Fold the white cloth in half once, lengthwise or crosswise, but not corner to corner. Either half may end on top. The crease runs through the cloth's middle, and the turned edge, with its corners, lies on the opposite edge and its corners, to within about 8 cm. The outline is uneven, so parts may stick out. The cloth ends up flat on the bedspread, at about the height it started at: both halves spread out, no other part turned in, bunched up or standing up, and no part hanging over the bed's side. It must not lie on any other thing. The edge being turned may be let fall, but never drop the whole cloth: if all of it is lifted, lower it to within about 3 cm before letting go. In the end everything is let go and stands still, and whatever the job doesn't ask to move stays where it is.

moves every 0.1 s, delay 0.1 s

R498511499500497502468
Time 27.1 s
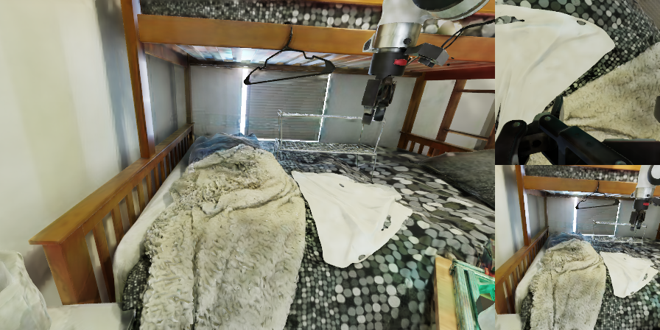C520 R583522396498600504428501430088e660451300

R496523497501494503468
R493536496501491505470
R492545494502488507481
R492548492502487508491
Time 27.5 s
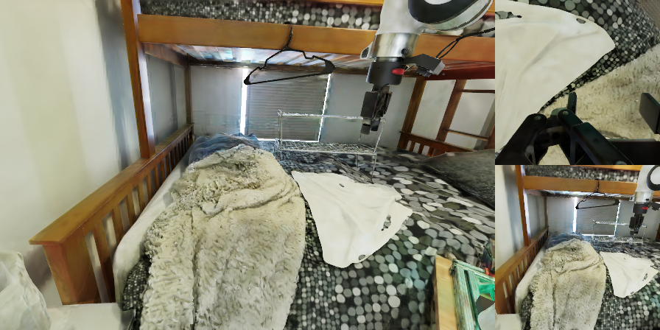C520 R581531396496600504433501426055e661451301

R494536493501490507500
R494534491501489508500
R492535492502488509500
R490540491502487510500
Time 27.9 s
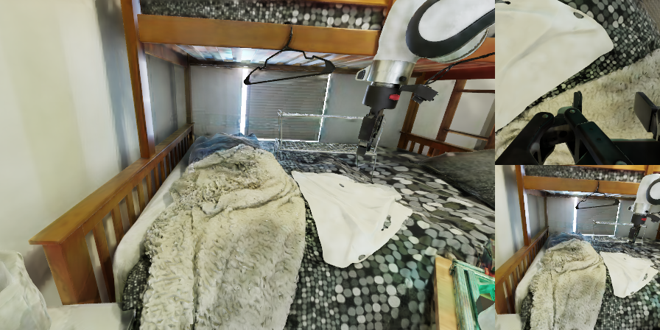C520 R580542394492600505439499420055e662451302

R492532491501490508500
R492534491501490508500
R491536492501489508500
R490542492501487509500
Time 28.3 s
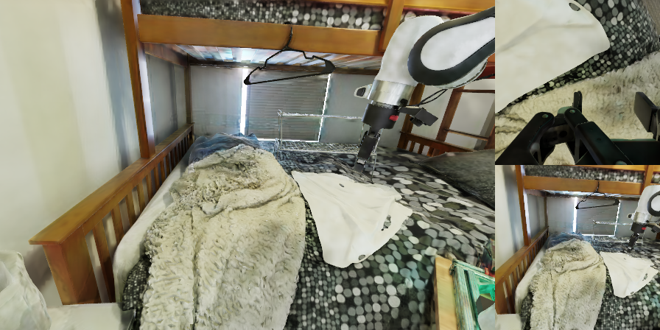C520 R578553392486599505448497415055e663451304

R492534494501490507500
R492537494501490507500
R491539494501489507500
R491544493501488508500
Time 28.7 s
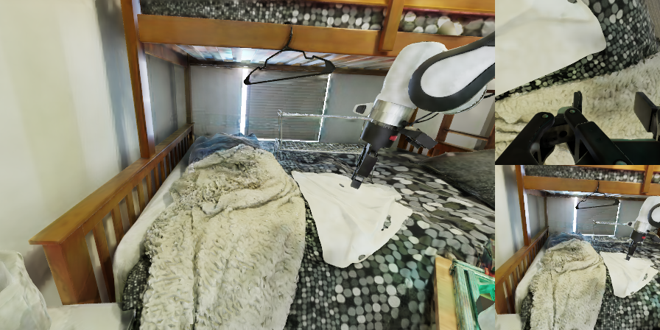C520 R576565390478597505458495409055e663450309

R493536495501490506500
R494538496501490506500
R493539496502489506500
R492545495502488507500
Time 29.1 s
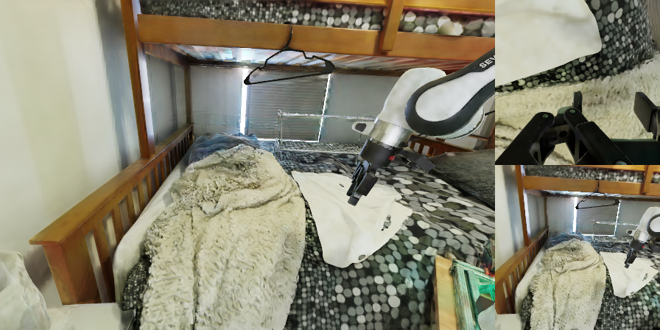C520 R575576387471596503468493406055e660449317

R495537496502490505500
R497539497502490504500
R497541497503489504500
R497543497504489505500
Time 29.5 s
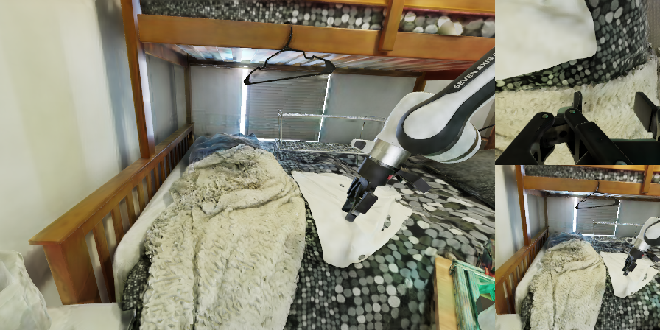C520 R573586385466594500477491403055e656448328

R498537498504491503500
R499534498504491503500e487513554
R499530498504492503500
R498525499503492503500
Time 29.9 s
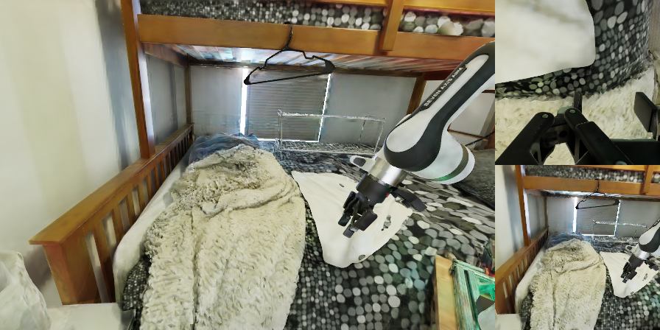C520 R573597383462593499485493401055e652450343

R496519499502494504500
R494515500501495505500
R494511501501496505500
R493510501501496505500
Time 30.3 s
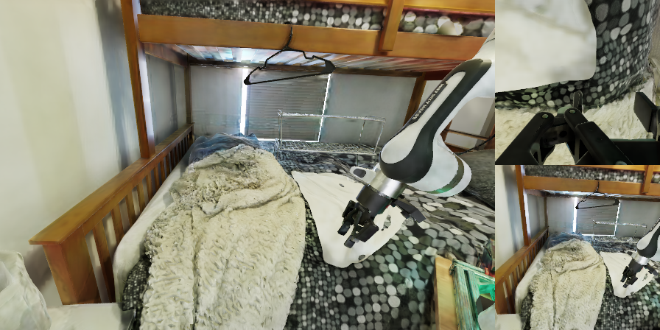C520 R573604381462592498491494401055e650454353

R493509501501497504500
R493508501501497504500
R493508501501496504500
R494506502501497504500
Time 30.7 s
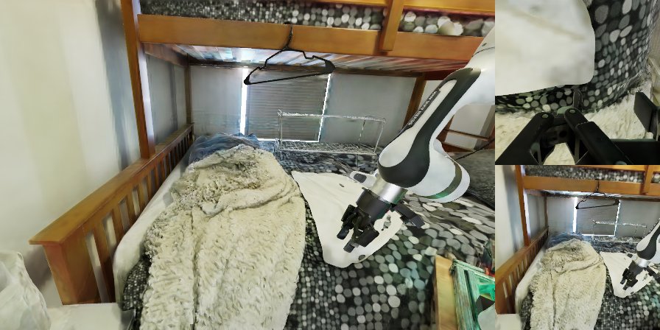C520 R573607380460592497494494400055e651457359

R494503503501498503500
R494501504501498503500
R495500505502498502500
R495500505502498502500
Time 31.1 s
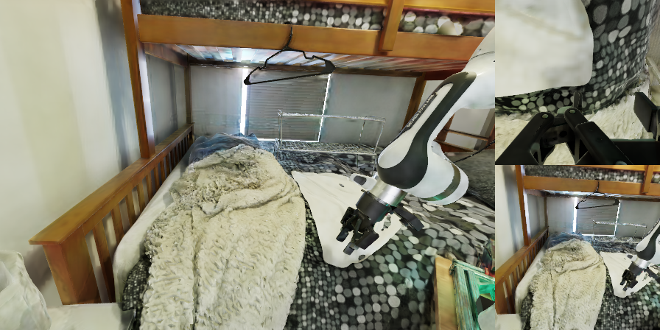C520 R573608380459591496495493400055e652459362

R496500505502498502500
R496500503
R497500502
R498500501
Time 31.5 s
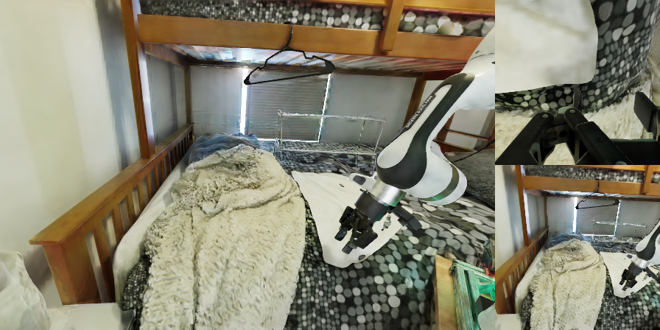C520 R572608381458591497496495400055e653460363

hold
hold
hold
hold
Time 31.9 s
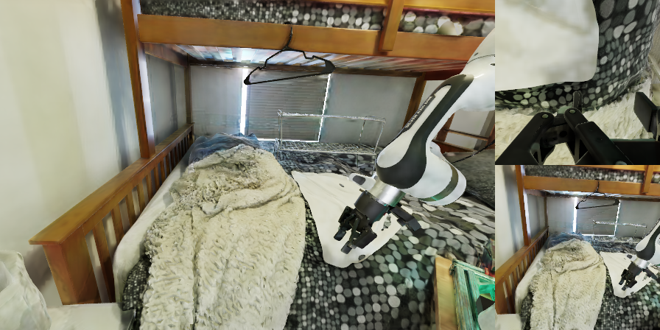C520 R571608381457590497497495400055e653461364

hold
R501507501
R501512502500501500500
R500516502
R497515501500501502500
R496513501
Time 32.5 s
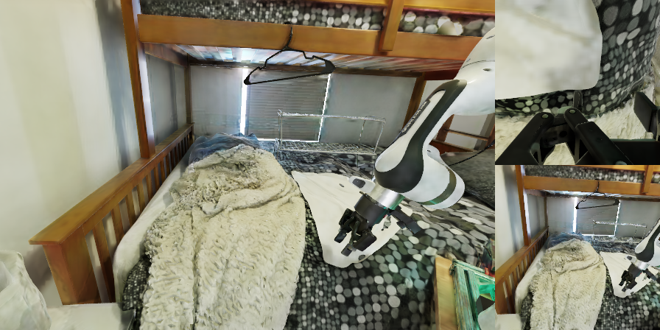C520 R572611382458591498496495400055e652463367

R496510500
R497509501
R497509501
R497509501
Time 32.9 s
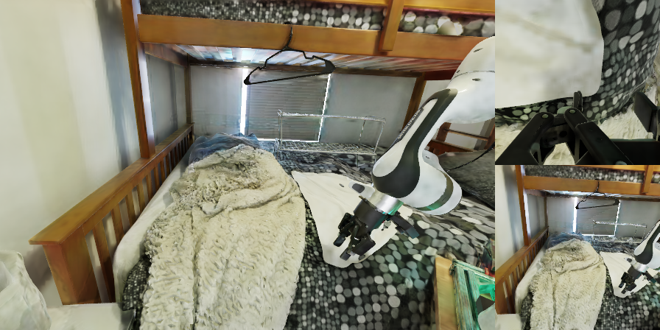C520 R572615382457590498496495400055e653467372

R497508501
R497505501500500501460
R497502501500500501460
R497501501500500501460
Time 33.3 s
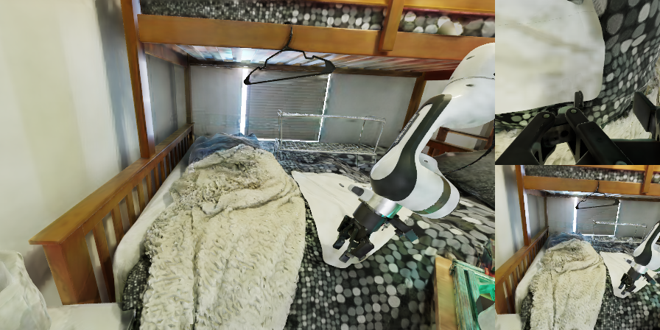C520 R572617382457590498496496400048e653470375

R498501498499500501460
R499501497499500500467
R499502496499500500477
R500501498499500500488
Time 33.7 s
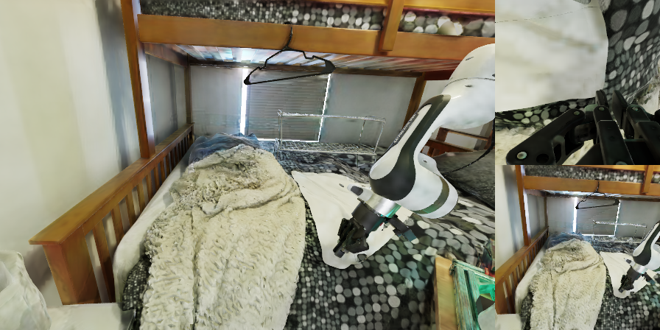C520 R571617382456590498496495400009e653470376

R501501500500500500491
R501500500500500500491
R501500500500500500491
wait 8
R505489500497502500491
R509477500494504500491
R512454499489506501491
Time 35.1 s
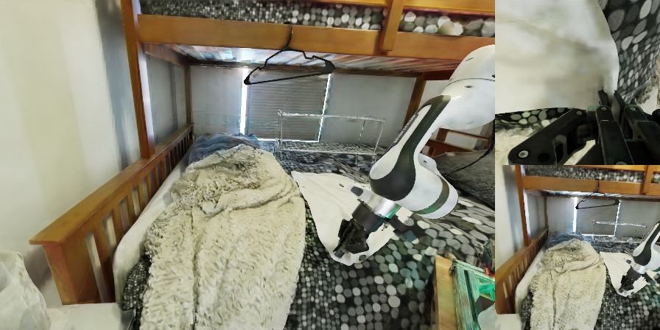C520 R571616382455589497495494400009e654470374

R517436499485508499491
R522425495486507496491e519437375
R525422489487505493491e519448366
R525421479488504492491e524464363
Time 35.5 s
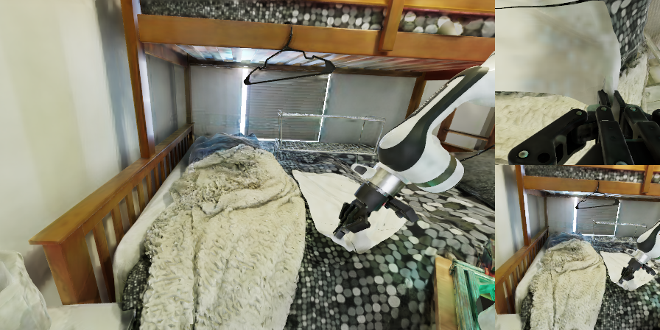C520 R570599384448585491492485401009e665461357

R524417471489503491491e533482362
R523434473491503491491e528491387
R521428471493503491491e537506386
R518423469495504493491e544520391
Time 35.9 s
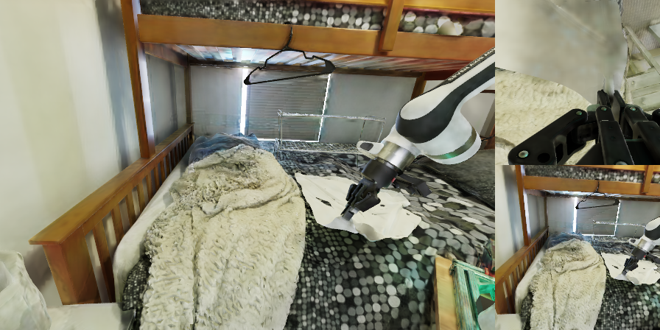C520 R571581381450585485493478403009e672454331

R514419473496504495491
R510419478497504497491
R508430501496503498491
R508441523495503498491
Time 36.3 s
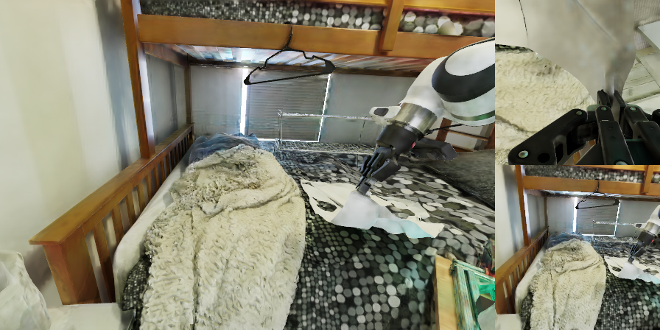C520 R574557376452586484491477403009e682460307

R508462537494502496491
R508480543493501494491
R507494545492500493491
R503503534493499493491
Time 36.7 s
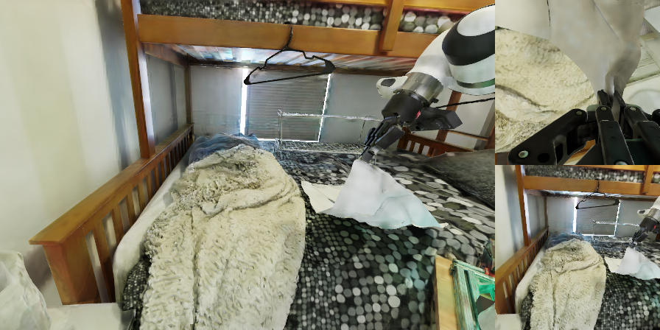C520 R577542387448584485489476404009e685461305

R502505534493498493491
R501504536493498493491
R501501540493498494491
R499501532493498495491
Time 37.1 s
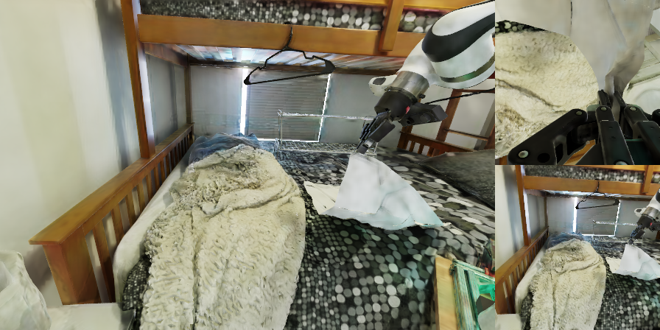C520 R580541401450585483488474404009e678456314

R498501534493498496491
R498502536493498496491
R498501541492499497491
R497502533493499496491
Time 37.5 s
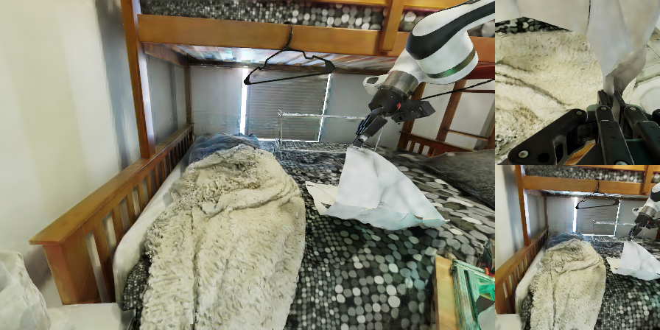C520 R582540410450584481488472405009e672453322

R496503535491498496491
R496503536489498497491
R496503542488498497491
R495503536491498496491
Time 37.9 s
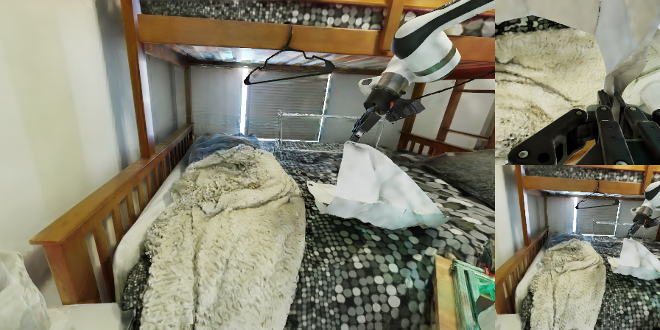C520 R585540423447581474489463408009e658450331

R494505538491498495491
R490505527493497494491
R492508533492497494491
R493511539490497494491
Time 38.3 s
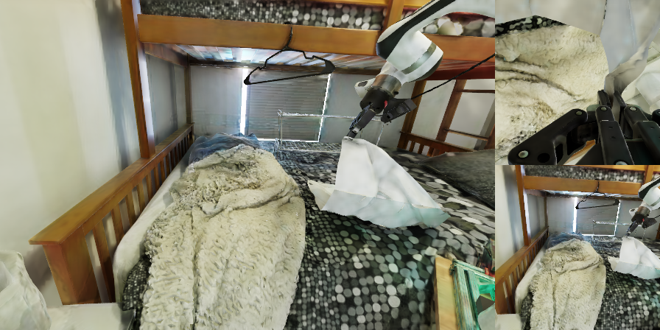C520 R586538432446578469490457410009e637449340

R493513535491497494491
R495521539492497493491
R494526541493497494491
R494525544494497496491
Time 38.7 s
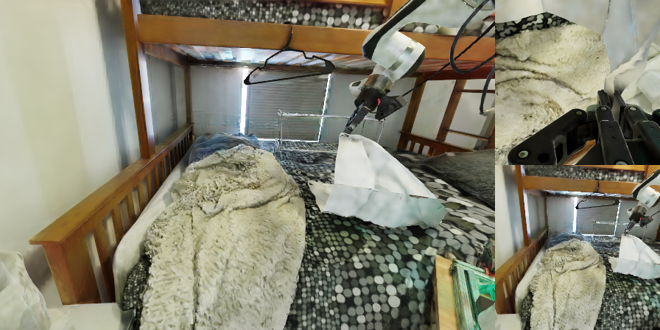C520 R587539443448578466489454412009e617456351

R493521535494498497491
R494523536494498498491
R493525537494498498491
R492527541495498499491
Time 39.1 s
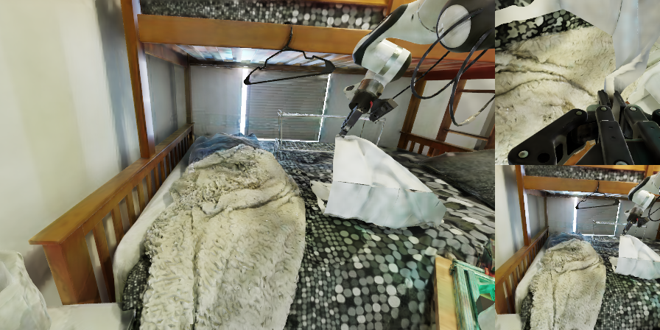C520 R589542453450579465488454412009e611463362

R492525533495498499491
R492529533495497499491
R491532534496497500491
R491535538496498500491
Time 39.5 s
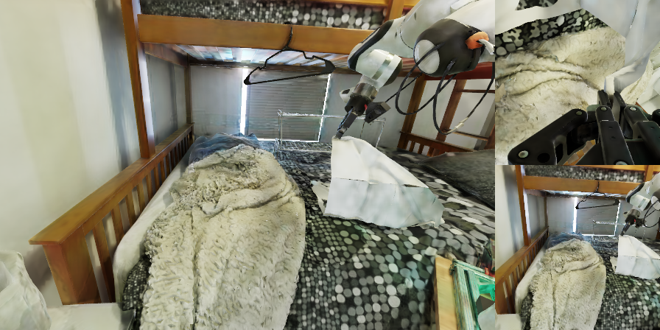C520 R590546464451580466488455412009e611472372

R491532530496498500491
R492535530498498500491
R491537531501498499491
R491540535504498499491
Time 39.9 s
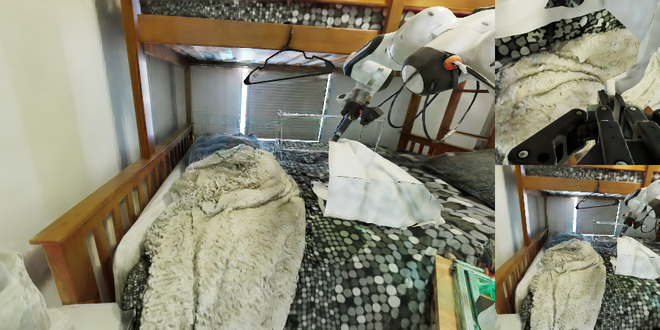C520 R592552475452581468488457410009e612480380

R490536529503499500491
R490540529505499500491
R491545530506499500491
R491549533508499500491
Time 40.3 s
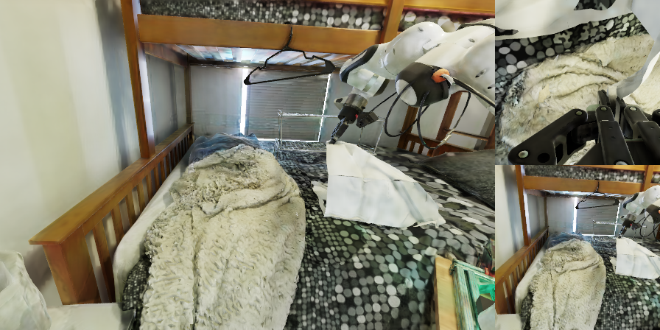C520 R593559484454585474488465407009e613486384

R490544525506499501491
R490547524507500501491
R490550524508500501491
R490553524509500501491
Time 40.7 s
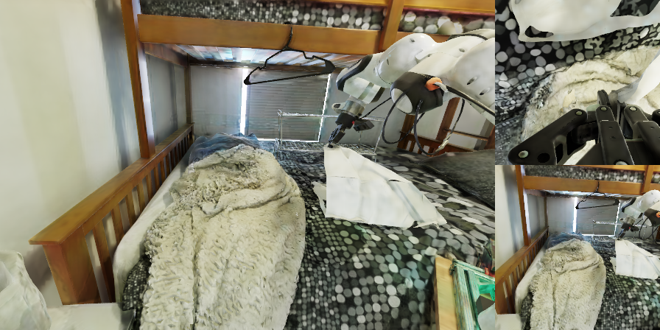C520 R595568494456588485488478403009e612491387

R489549517506500501491
R488547512505501502491
R488542510505501502491
R487539508505501502491
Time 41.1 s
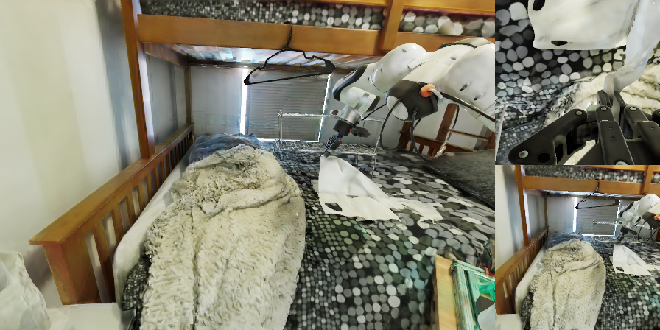C520 R596578501458590494489488401009e610494388

R487536504504501502491
R486536501502501502491
R485535498501501503491
R485534497500501503491
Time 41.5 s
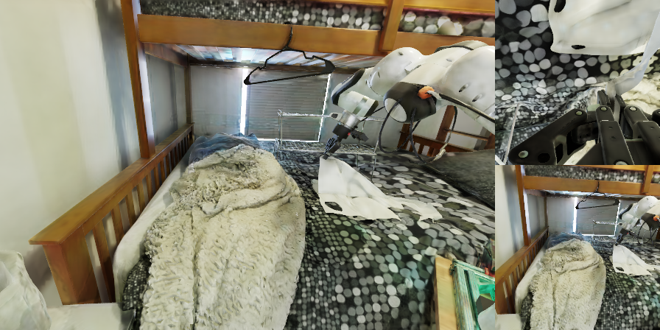C520 R596581504458591499489494401009e610495388

R486533497500501503491
R486532497500502503491
R485531497500502503491
R485529495499502503491
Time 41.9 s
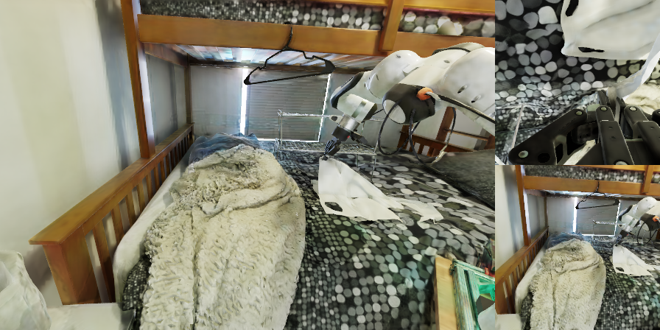C520 R596584506458591503489498401009e609496388

R484527493498501503491
R484524492497501503491
R485523492497502503491
R485523492497502503491
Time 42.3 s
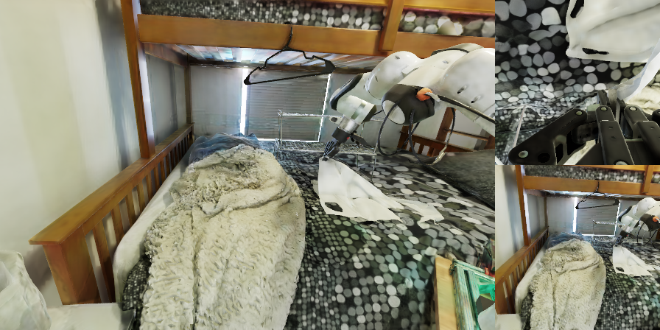C520 R596585506458591504489499401009e608496388

R485523492497502503491
R487520493497501502491
R491514496
R495507499
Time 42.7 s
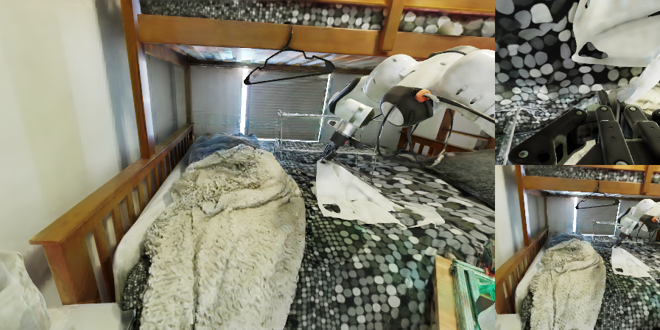C520 R593591504457590502489497401009e608498388

R499501501
R500497501
R501496502
R501496502
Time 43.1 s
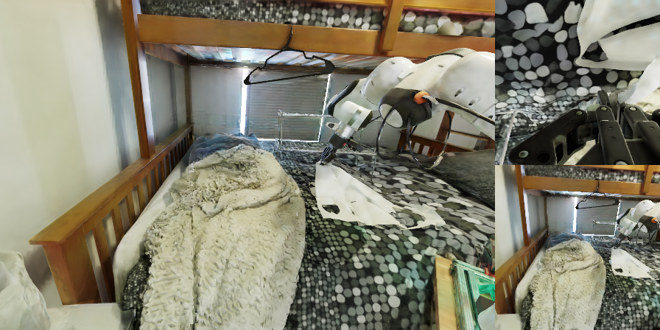C520 R592592504457590502489496401009e607498389

R501496502
R501496501
R501496501
R501497501
R501497501
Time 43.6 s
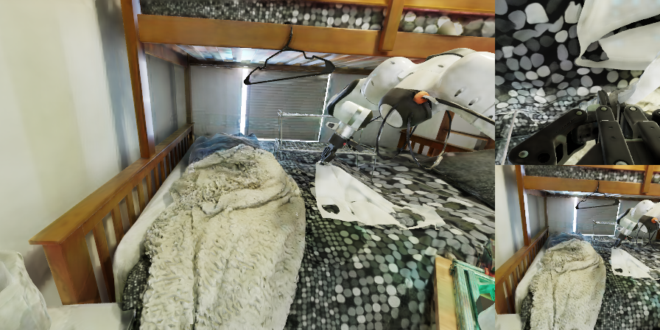C520 R592592504457590502488496401009e607498389

R501498500
hold
hold
hold
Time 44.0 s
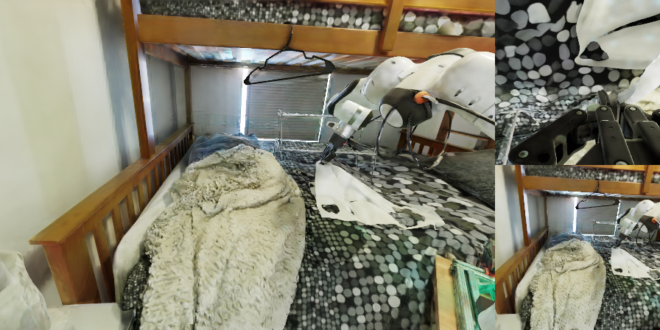C520 R593591505456590502488497401009e607498389

hold
R500500500500500500540
R500500501500500500540
R500497500500500500540
R500494498500500500540
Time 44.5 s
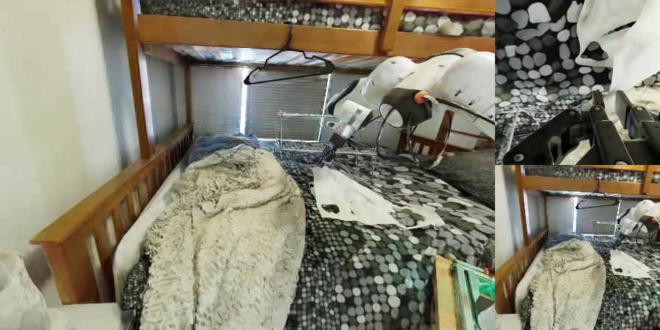C520 R593591505456590502488497401029e608498388

R507477486499500500540
R515462473499500500540
R523449460499500500539
R525442449498499500530
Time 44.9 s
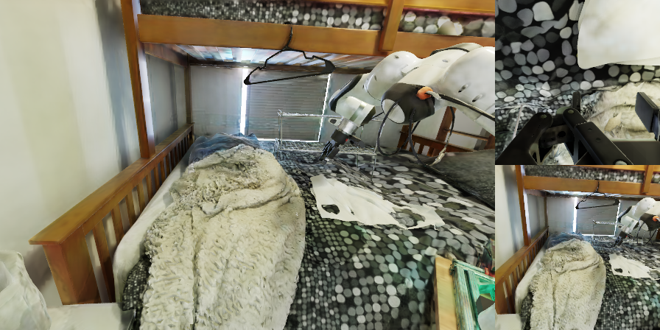C520 R595585504457590504487498401062e608494387

R516457454498498501520
R507477463498497501511
R501496473498497501500
R501507480498497499500
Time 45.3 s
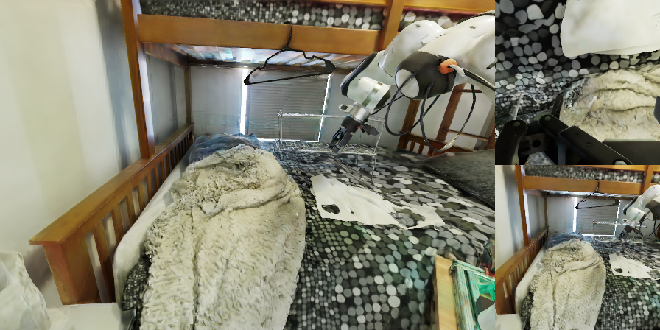C520 R600570497456589504485498401088e609482380

R501510484499497498500
R502507487499497498500
R502503491
R502499496
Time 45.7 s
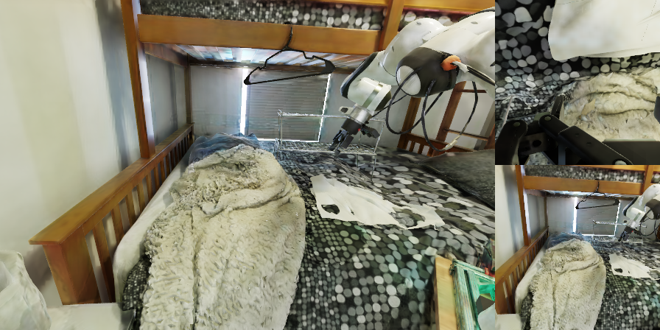C520 R600573493456590501488495401088e608480378

R502497499
R501497500
hold
hold
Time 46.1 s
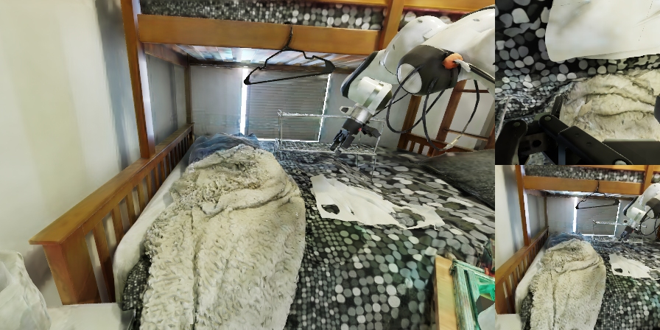C520 R600572492456590501488496401088e608479378

R500501502
R500502502
R500502502
R500502502
R500502502
R500502502
R500502501
R499502501
R499502501
R499502501
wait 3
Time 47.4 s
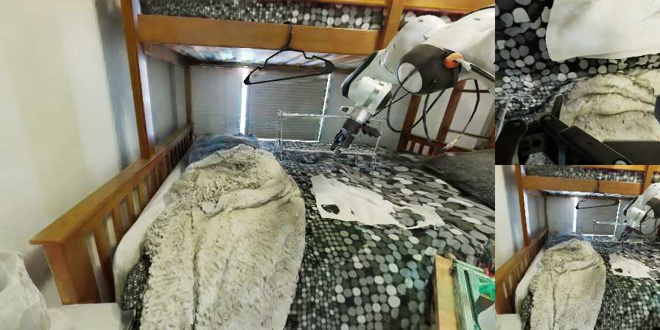C520 R600572492457590502488496401088e608479377

hold
hold
hold
hold
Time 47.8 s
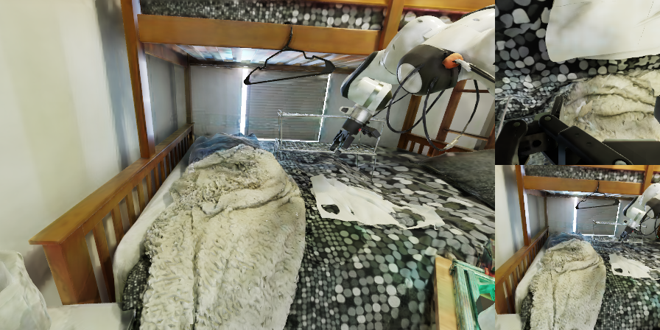C520 R600572492457590502488496401088e608479377

done
